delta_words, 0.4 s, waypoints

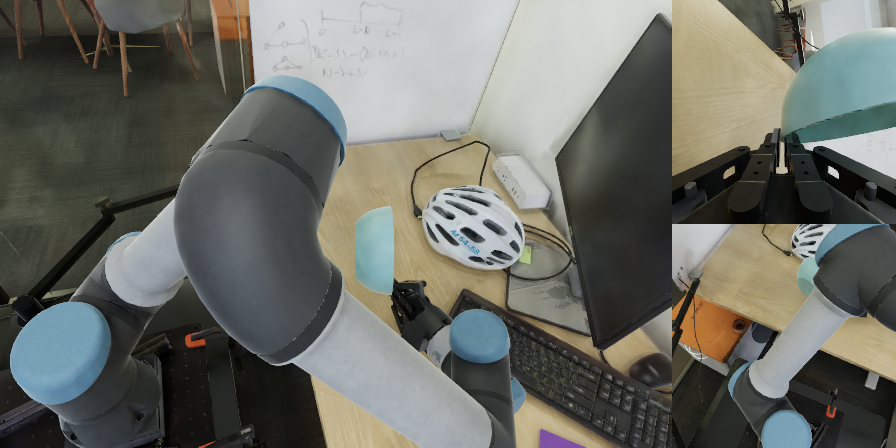R 166 662 449, -46 24 86, 5 -95 30, 4. Camera 740, 6 73 68, 100 -8 0

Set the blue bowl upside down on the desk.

R left 30 down 5 away 22 tipnear 10 cw 7 tipleft 28 close 4
